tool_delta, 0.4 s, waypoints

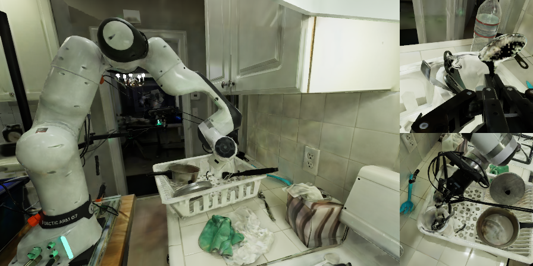R 126 308 817, 15 40 91, 99 -11 -11, 7. Camera 457, -1 23 97, 100 4 0

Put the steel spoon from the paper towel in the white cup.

R491500506501498501493
